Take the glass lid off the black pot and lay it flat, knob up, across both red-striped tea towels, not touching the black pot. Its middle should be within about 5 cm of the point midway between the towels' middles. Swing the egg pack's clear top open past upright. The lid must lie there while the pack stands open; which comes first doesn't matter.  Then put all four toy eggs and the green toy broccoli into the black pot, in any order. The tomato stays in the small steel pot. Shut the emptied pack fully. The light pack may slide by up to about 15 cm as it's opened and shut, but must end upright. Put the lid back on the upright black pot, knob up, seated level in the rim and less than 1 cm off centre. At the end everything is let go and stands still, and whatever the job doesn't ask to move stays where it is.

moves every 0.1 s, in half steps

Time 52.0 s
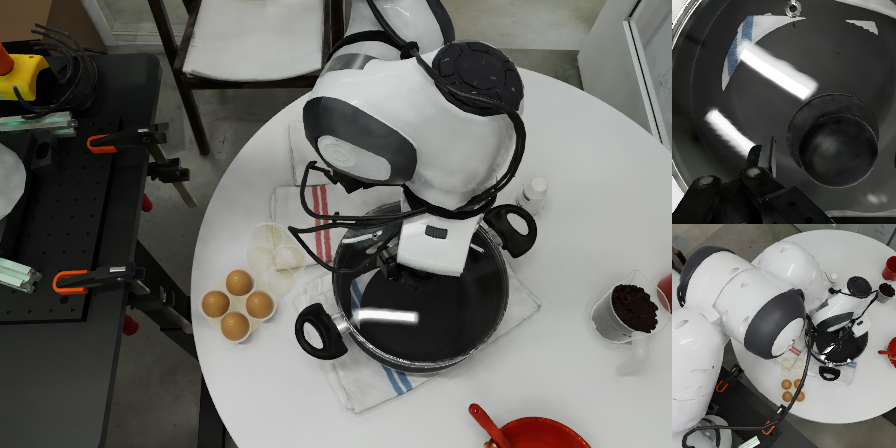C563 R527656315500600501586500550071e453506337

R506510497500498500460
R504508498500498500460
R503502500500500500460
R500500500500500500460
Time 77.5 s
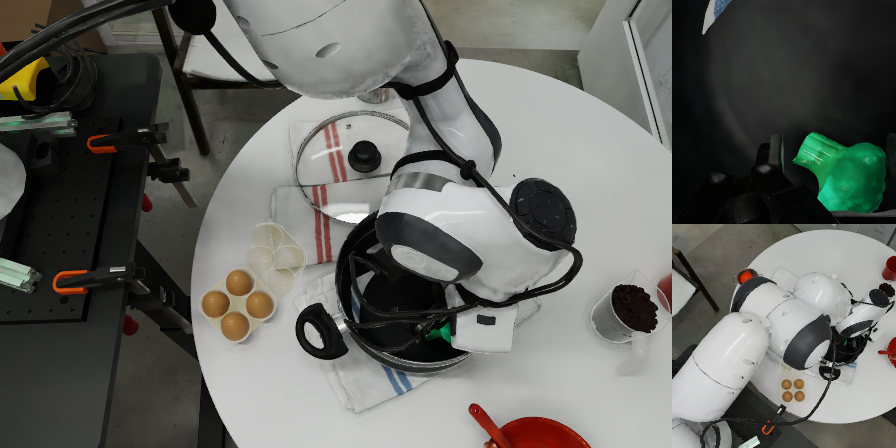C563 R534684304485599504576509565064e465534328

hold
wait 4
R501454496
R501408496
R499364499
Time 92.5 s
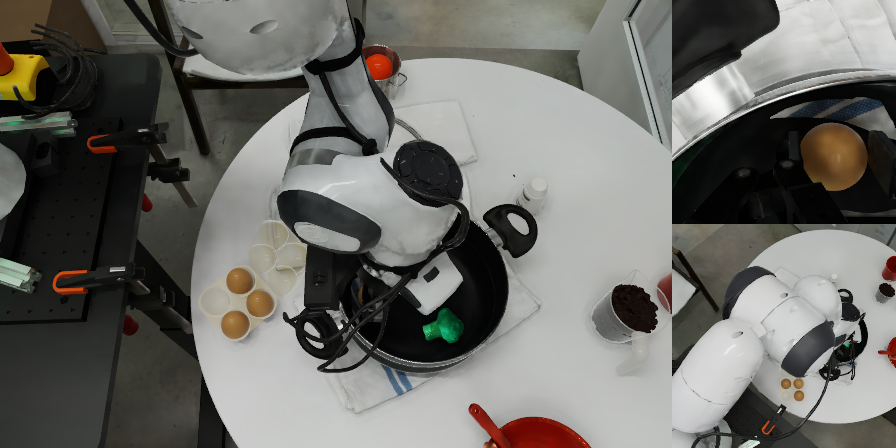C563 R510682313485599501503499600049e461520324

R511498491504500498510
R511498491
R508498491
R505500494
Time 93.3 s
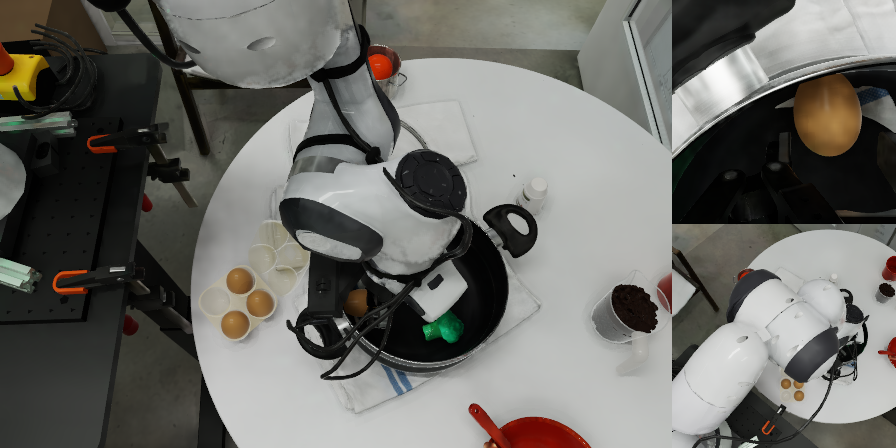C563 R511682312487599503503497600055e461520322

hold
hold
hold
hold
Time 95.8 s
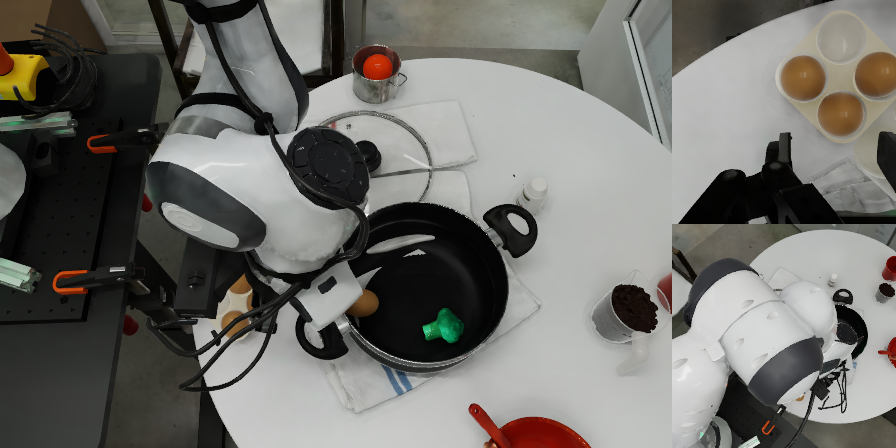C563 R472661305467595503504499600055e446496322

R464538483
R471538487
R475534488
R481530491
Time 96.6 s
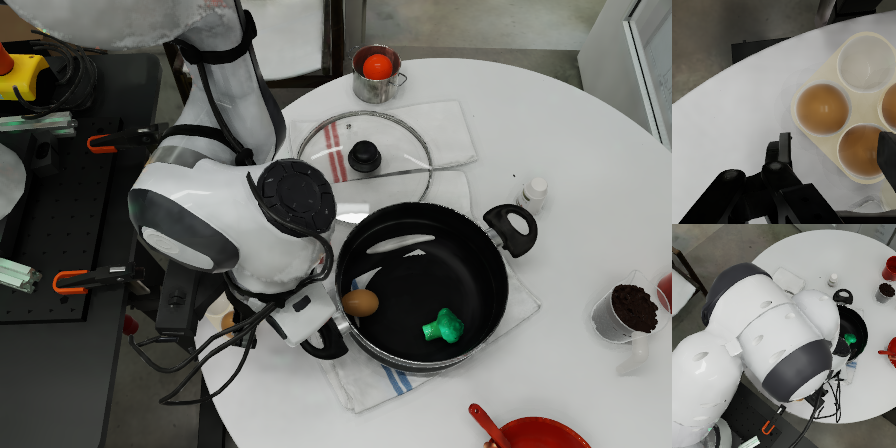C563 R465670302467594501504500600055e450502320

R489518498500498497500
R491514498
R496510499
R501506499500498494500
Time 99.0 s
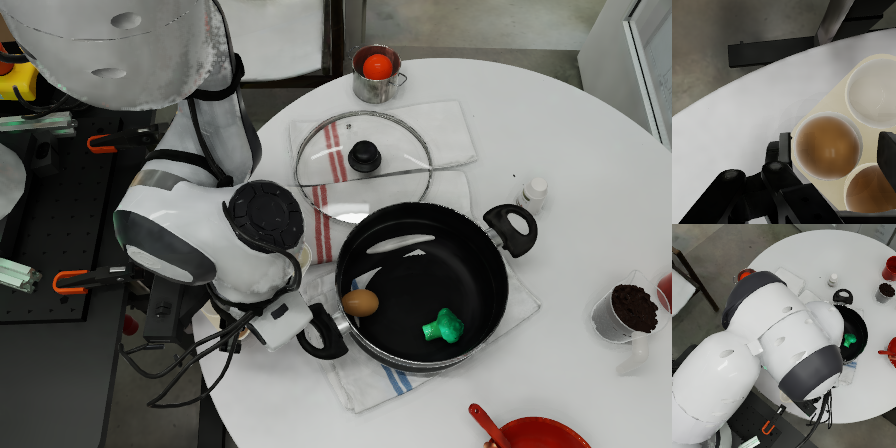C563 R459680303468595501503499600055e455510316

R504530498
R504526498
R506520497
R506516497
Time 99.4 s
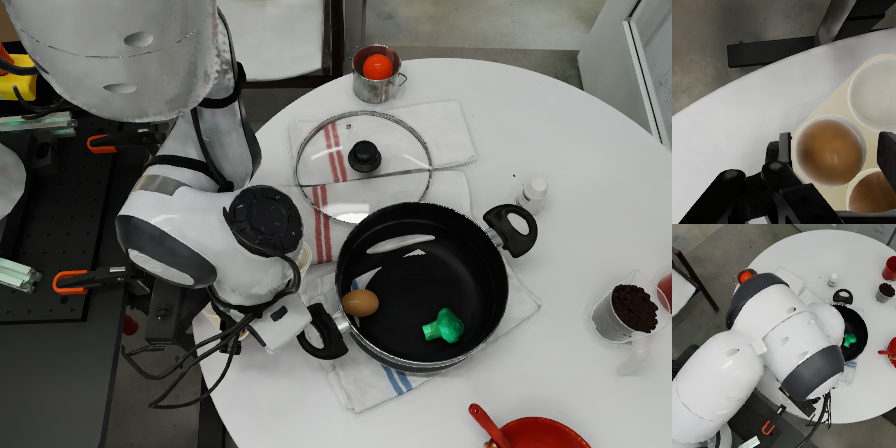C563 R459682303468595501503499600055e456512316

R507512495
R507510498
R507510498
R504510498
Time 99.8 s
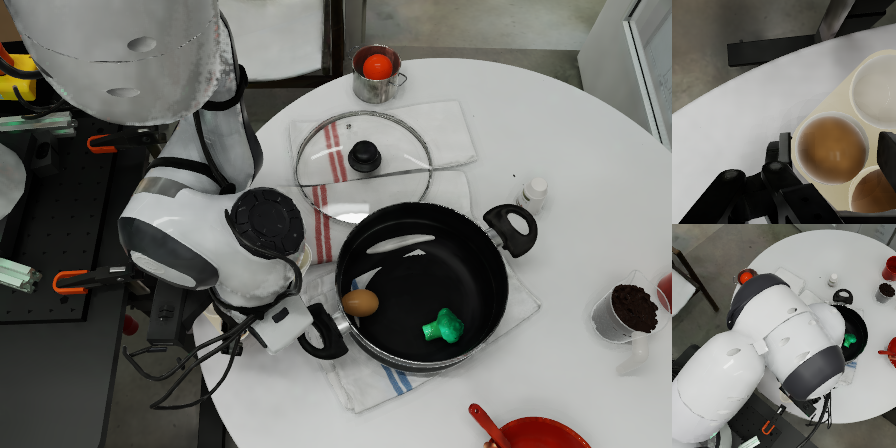C563 R459682302469595501503500600055e456512316

R503508500500502500460
R501504499500502500460
R500500500500500500460
R500500500500500500460
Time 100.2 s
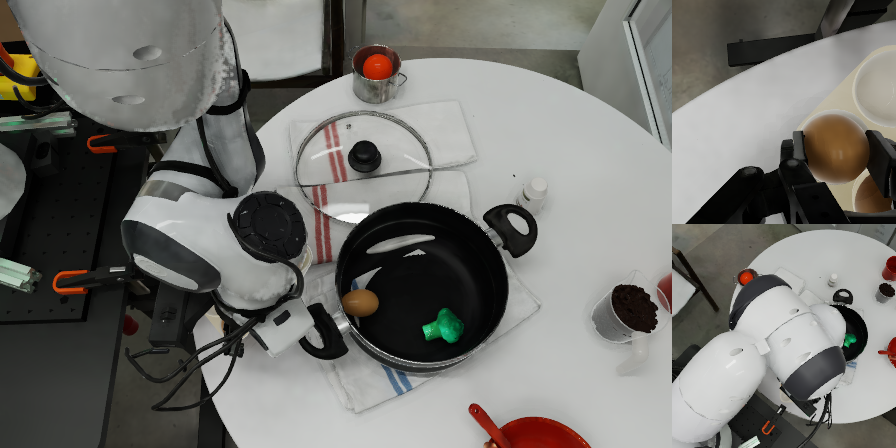C563 R460683302469595502504500600040e457513315

R499500501500500500460
R499500501500500500460
R499500501500500500460
hold
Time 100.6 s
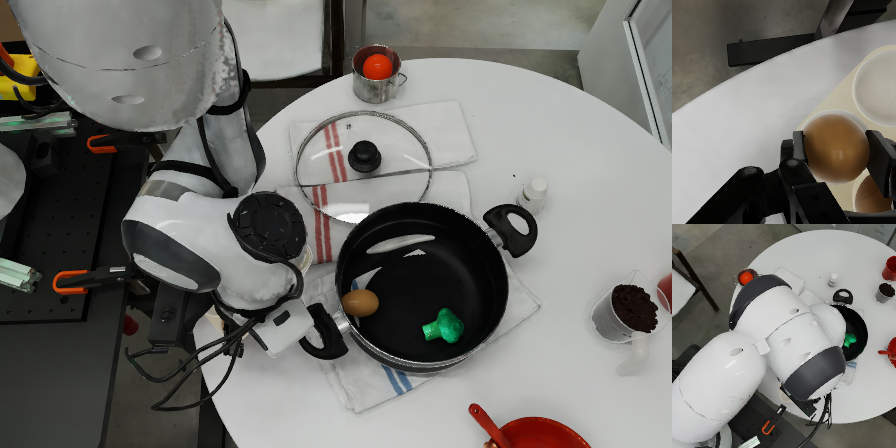C563 R460683302469595502505500600040e457513315

R496488502
R492476503
R492456503
R490436505
R493390505
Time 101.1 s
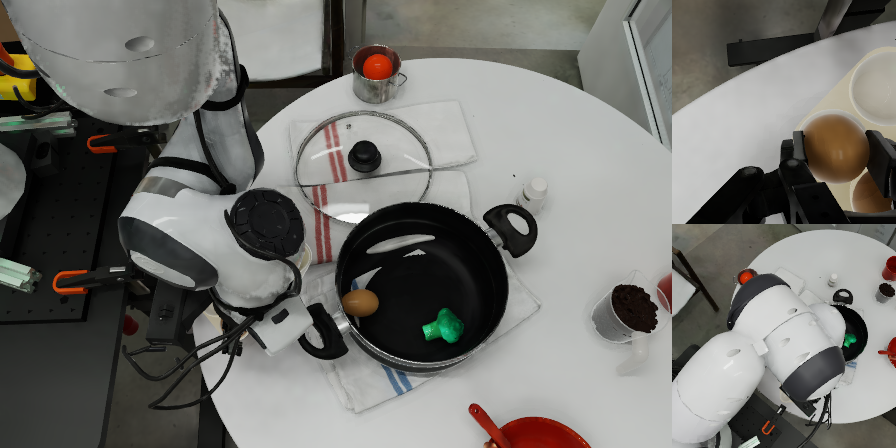C563 R460682302469595502505500600040e456512316

R496352504
R523330507500498500490
R517360508
R536364514500498497490
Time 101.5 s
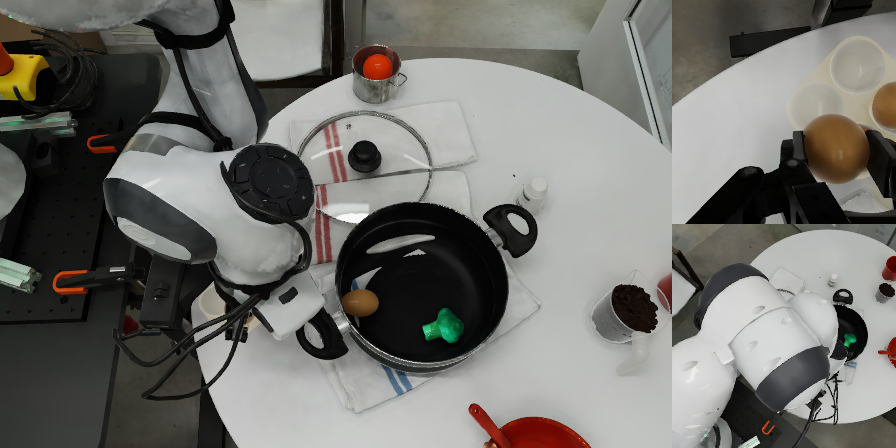C563 R465664303472596502505499600040e446496319

R542394516
R555414517499500499490
R565428518499500499490
R550448510
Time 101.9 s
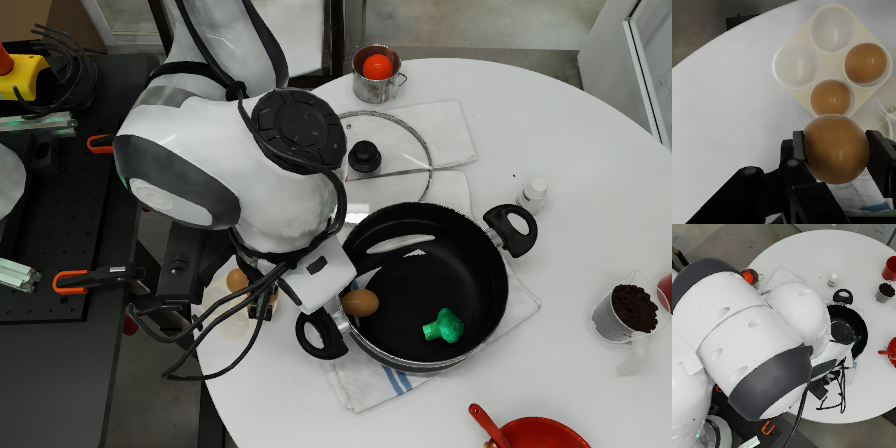C563 R475653306475597502504499600040e440489322

R556462510499500499490
R563472511
R576476515499500499490
R562482516
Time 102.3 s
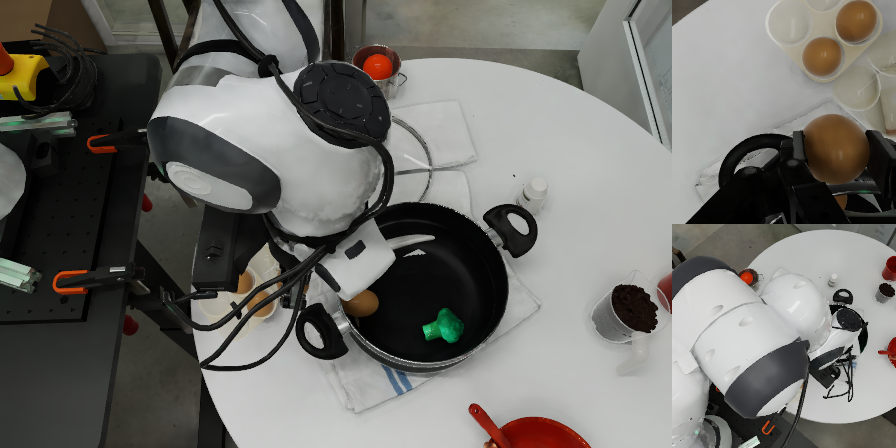C563 R486649307478598502504499600040e440489324

R567490518
R572496519499502501490
R584500520
R567500515
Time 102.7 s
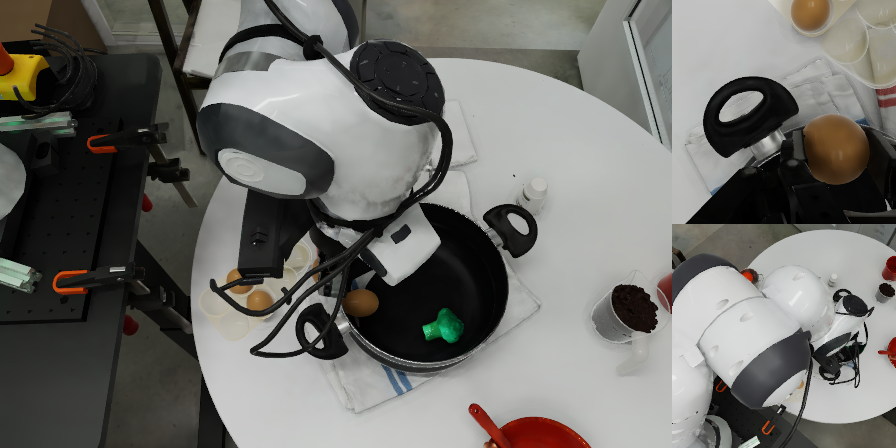C563 R497648310480598501504499600040e442491325

R572502517499500501490
R576502518500500500490
R586500519
R567500515
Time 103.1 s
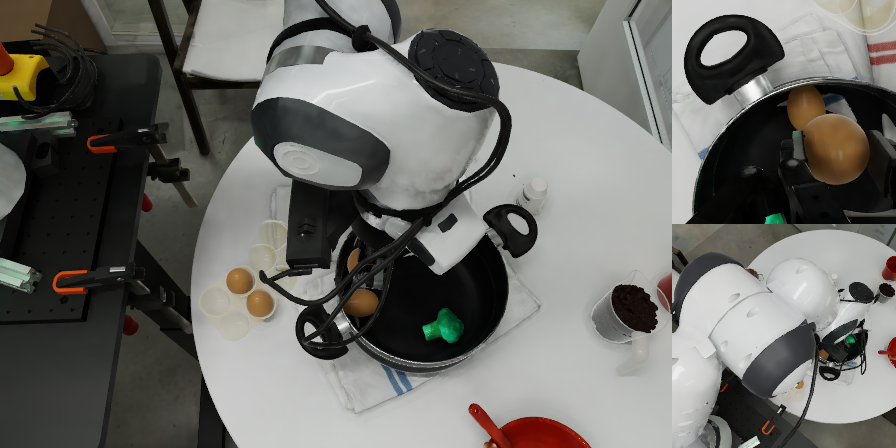C563 R507649312482598501503499600040e445494326

R573500515499502501490
R577500516
R587500520500502500490
R570500515
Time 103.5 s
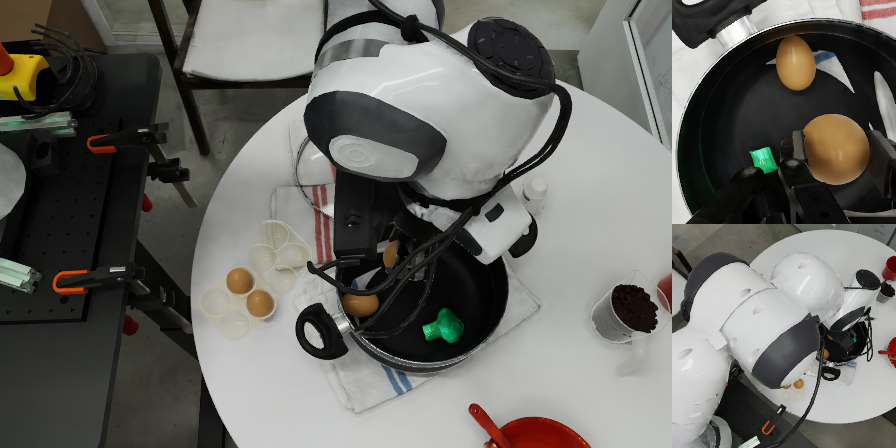C563 R520649315485599502503499600040e449499327

R570514515499502501490
R571528514499502501490
R579540515
R560532511
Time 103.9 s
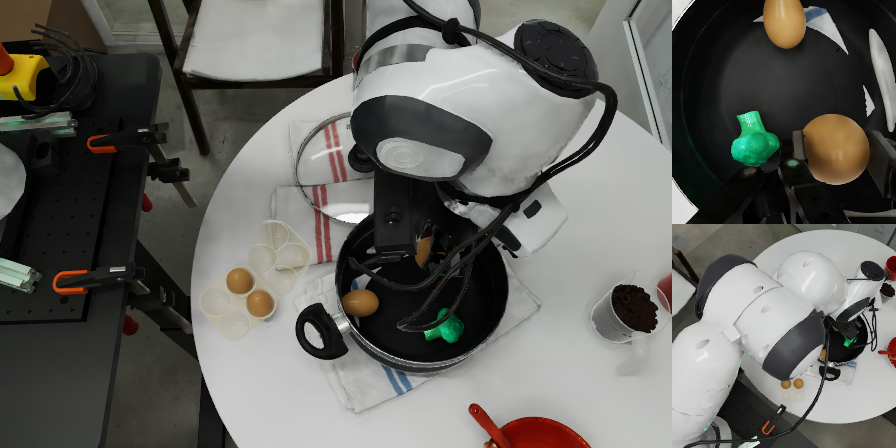C563 R529651317487599502504498600040e453505327

R541552508497500503490
R526568504
R517584502
R516570501
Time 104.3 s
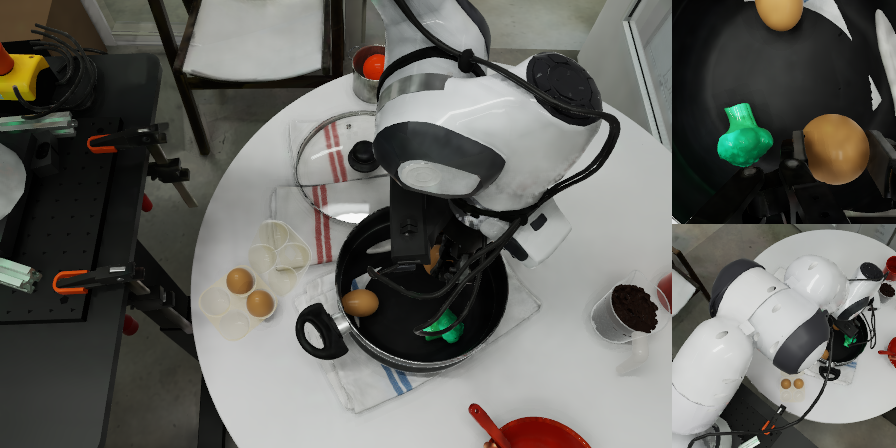C563 R533662319485599502503499600040e459515327

R517570499
R515566498
R515560498
R515554498
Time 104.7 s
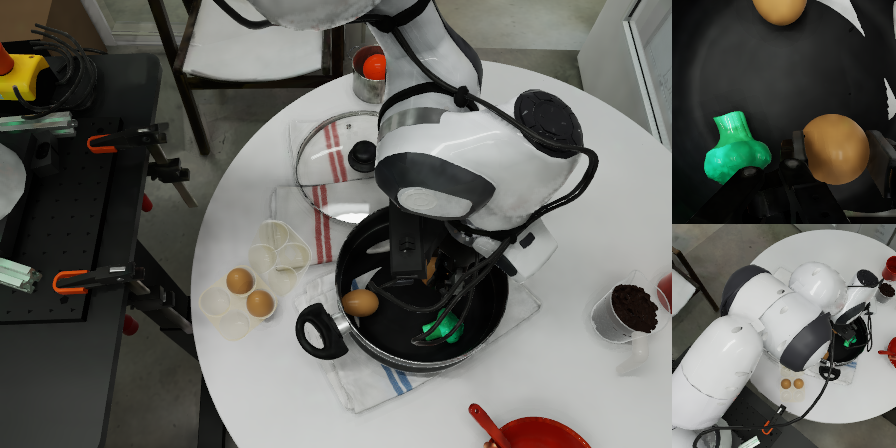C563 R533672319485599502503499600040e462523327

R514546497
R514536497
R513526498
R513520498
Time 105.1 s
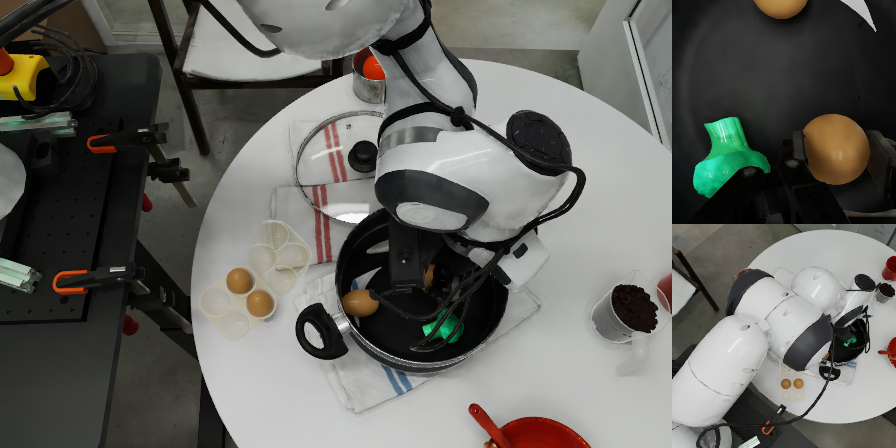C563 R534678319485599501503499600040e463528327

R513516498
R510516498
R510512498
R508510497
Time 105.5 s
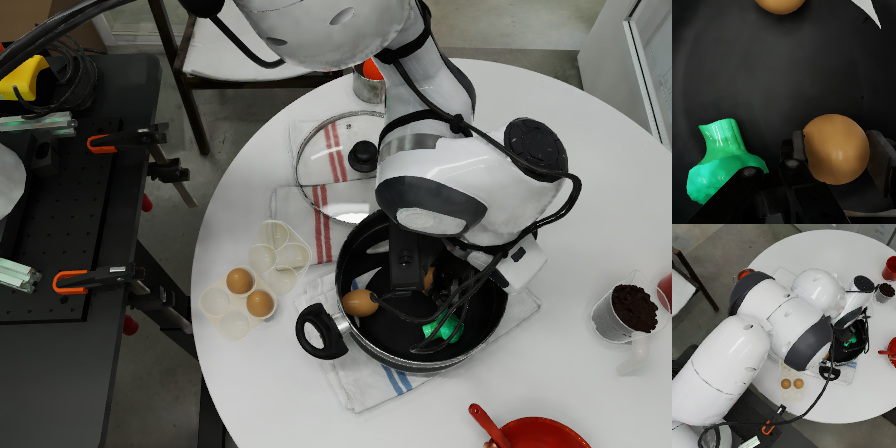C563 R534681319485599501503499600040e464531327

R508508497
R508502497500502497514
R508498497500502497514
R508496497499502499514
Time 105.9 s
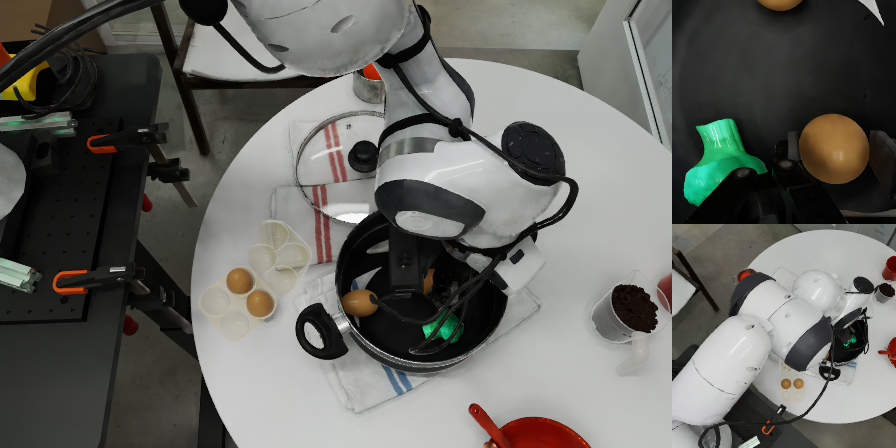C563 R534682319485599501504499600049e464532327

R506494497500502500509
R506494497
R504496498
hold
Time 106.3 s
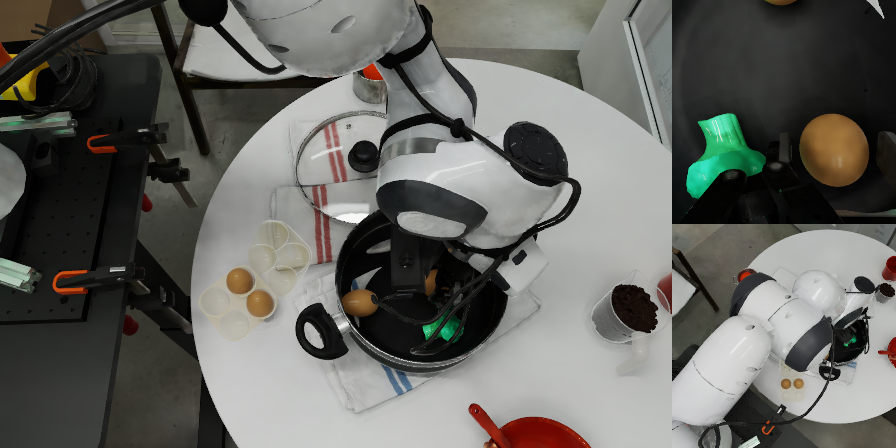C563 R535682318486599502504499600054e464532327

hold
hold
hold
hold
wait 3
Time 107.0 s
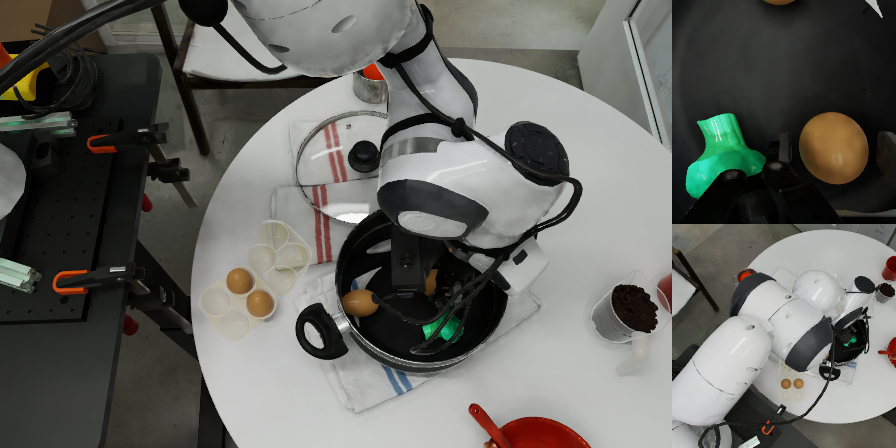C563 R535682319486599502505499600054e464532327

hold
hold
R499454499
R499410499
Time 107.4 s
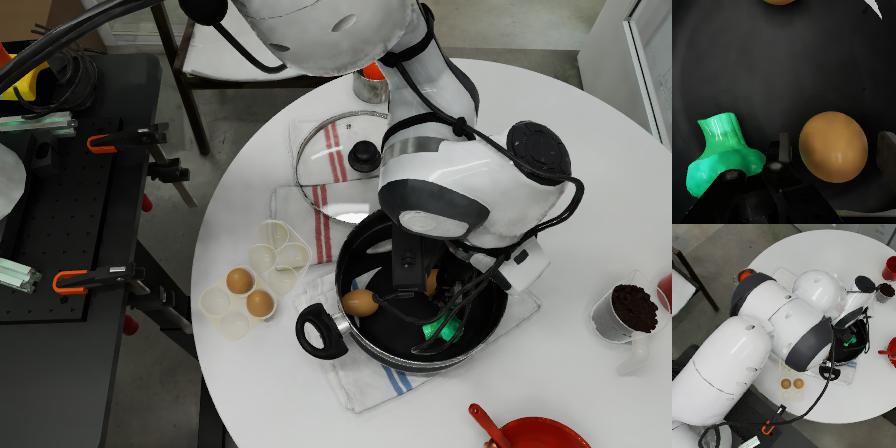C563 R535681319486599502505499600054e464531327

R493366499
R483336498
R439344493
R396364486500498500500
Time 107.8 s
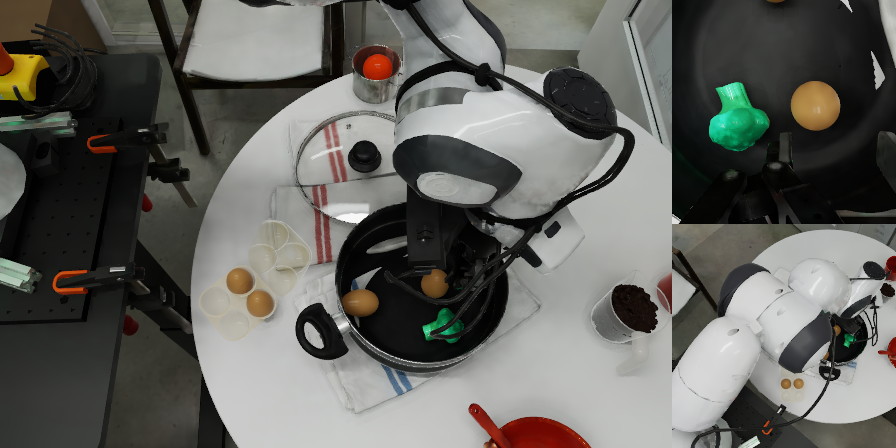C563 R537662319486599503505498600054e460517327

R366410483
R356448483501496499500
R361472484503496497500
R399484489501494496500
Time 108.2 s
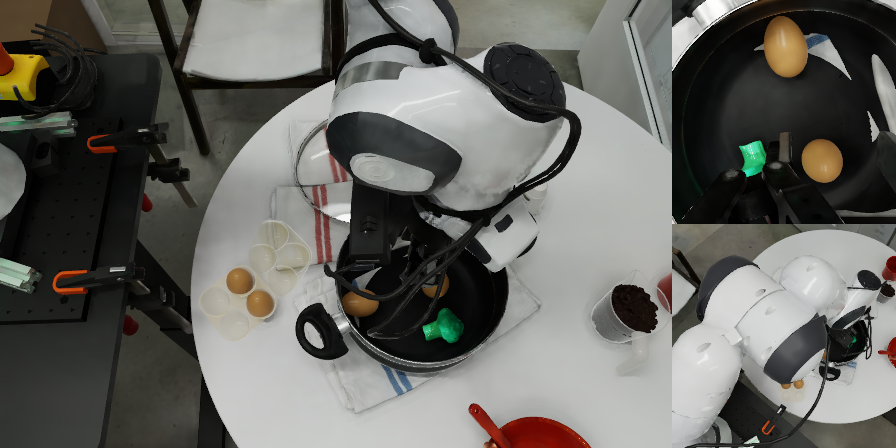C563 R521655316484599504506497600054e452504325

R405484492503494494500
R408484494504494493500
R398482493504496493500
R419482494504496493500
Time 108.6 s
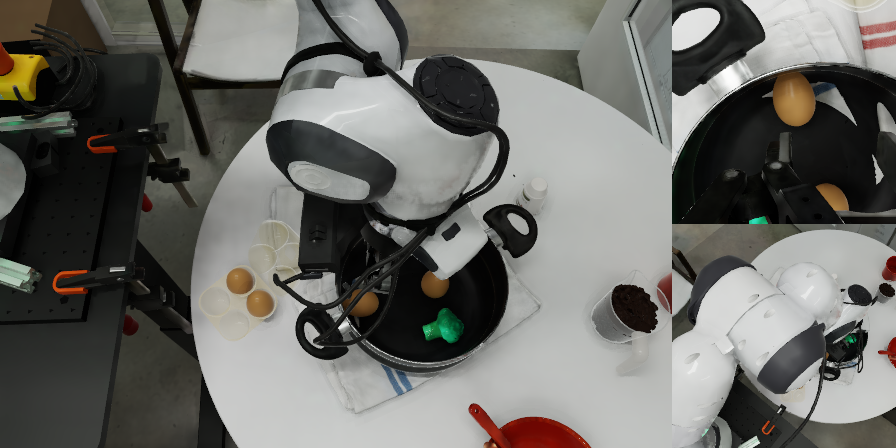C563 R510655315484599504505497600054e449499324

R416480494504498493500
R412478496505498491500
R401480493505498491500
R419480494502498491500
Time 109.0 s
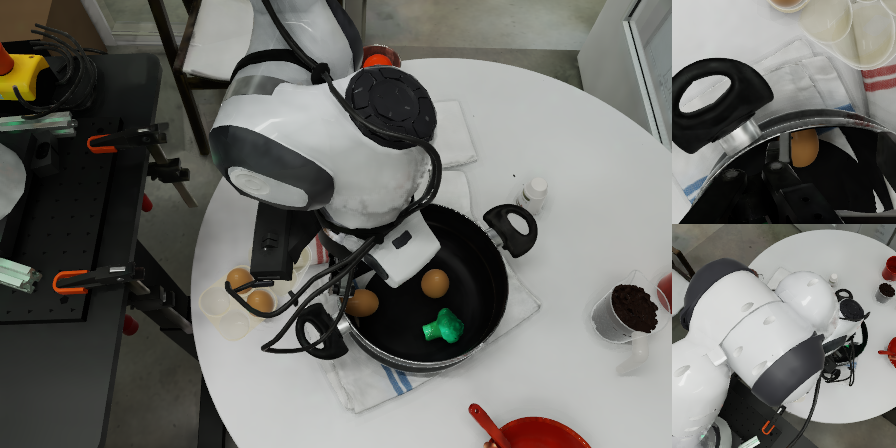C563 R499655314485599506505495600054e446495322

R416482491502498491500
R412484493502496491500
R402486492505496491500
R423486492502498491500
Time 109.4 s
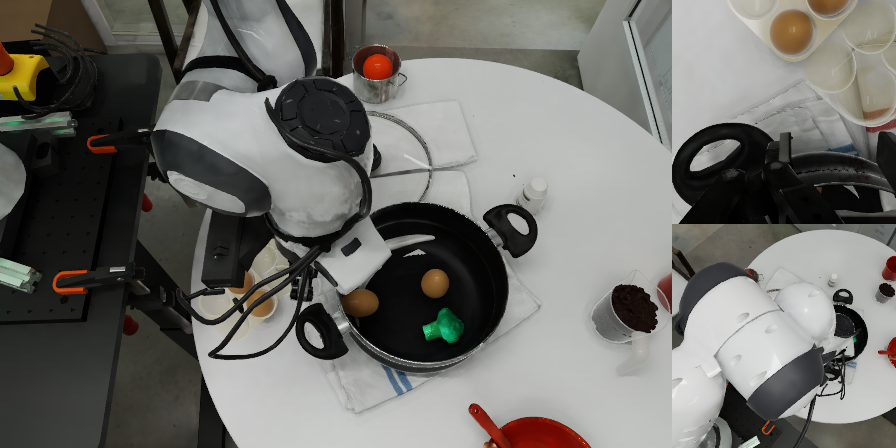C563 R486656313486599508505493600054e442492319

R426500489502498491500
R429516489501498493500
R425530491501498493500
R440526491501498493500
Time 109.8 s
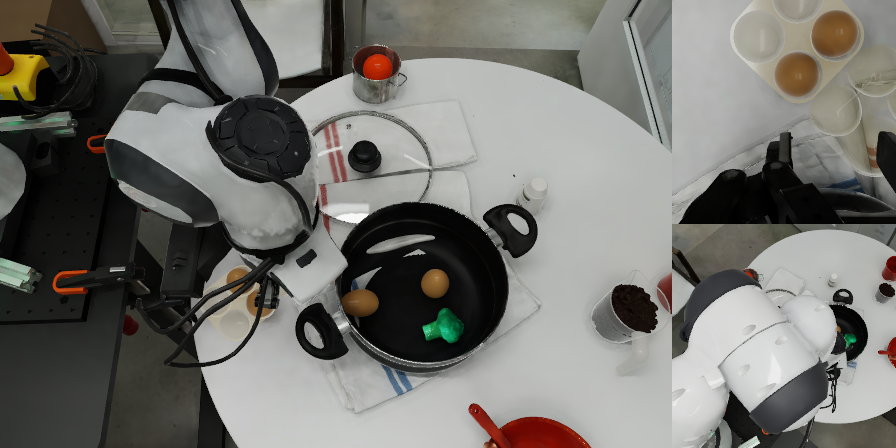C563 R476659312487599510505491599054e441492315

R457536491500498494500
R473540491500498494500
R483542492498498493500
R484540494498498493500
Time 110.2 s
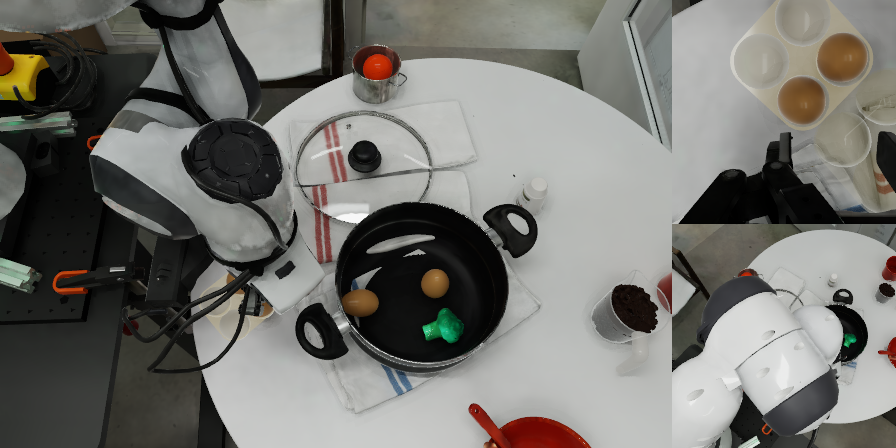C563 R472664312487599510505490599054e444496312

R488536492497498494500
R492530490
R497524489498498496500
R497522489497496494500
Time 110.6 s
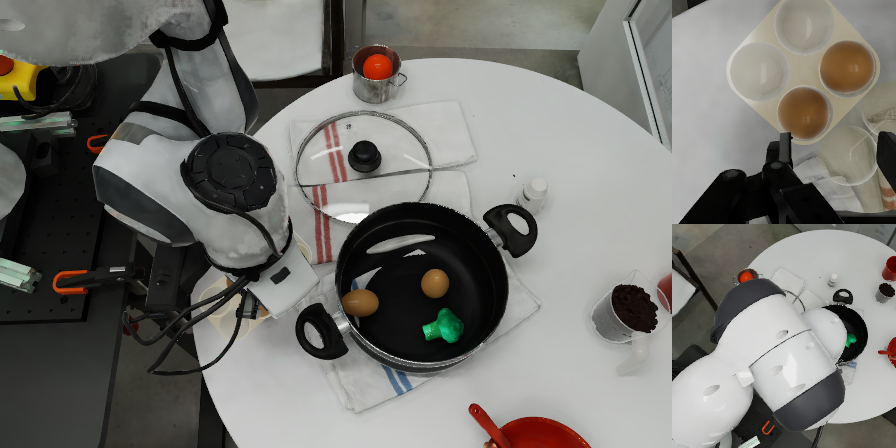C563 R470668312487599510505490599054e447499310

R497520489497496494500
R495520487497498494500
R497516489
R497510489498498496500
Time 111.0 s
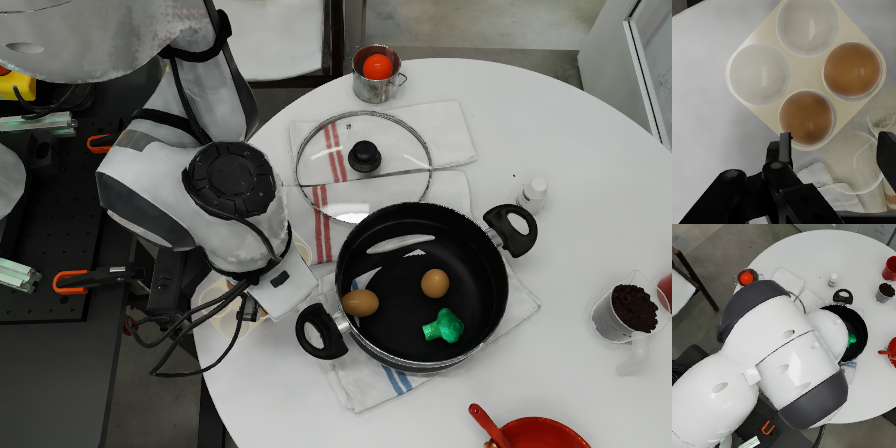C563 R470671312487599510505490599054e448502310

R499506489498498496500
R499502489497498494500
R499500489497496494500
R497500489497496494500
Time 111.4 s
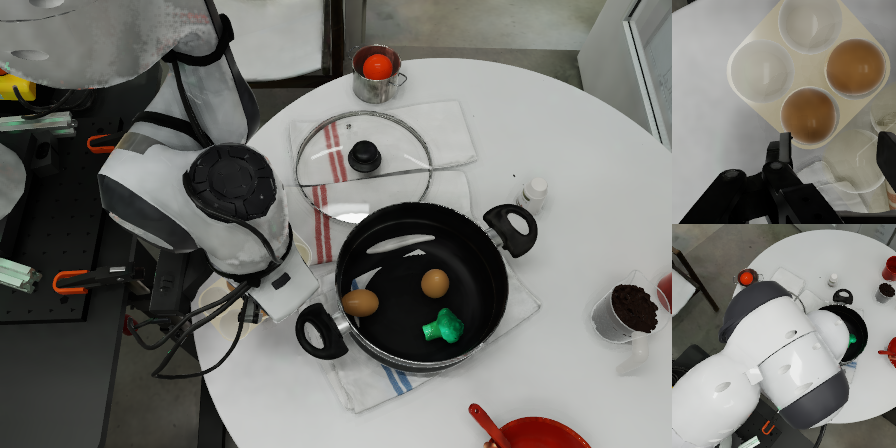C563 R471671312488599510505490599054e449502309

R494500492
R493500493
R493498496
R496496499
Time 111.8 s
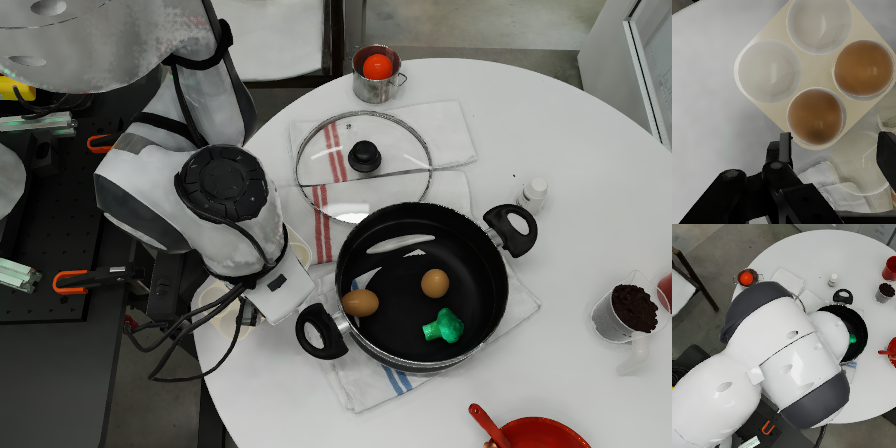C563 R470672311489599509504491600054e449503309

R497496500
hold
hold
hold
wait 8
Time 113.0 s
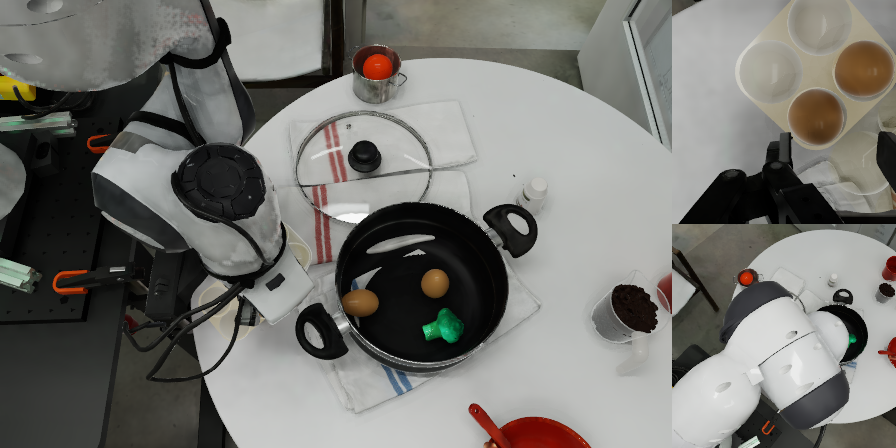C563 R470671311490599509503491600054e449502309

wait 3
R499520499
R499536499
R497548497
R498556496
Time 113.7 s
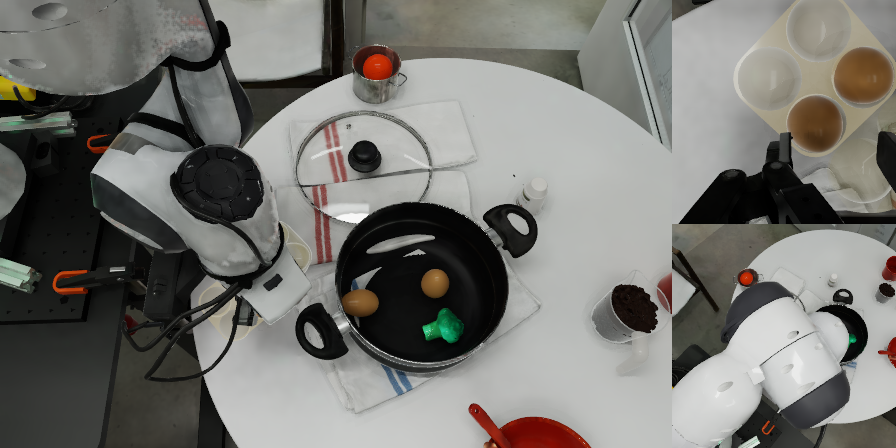C563 R469673311489599509504491600054e449504309

R503554494
R505552494
R507548493
R507546493
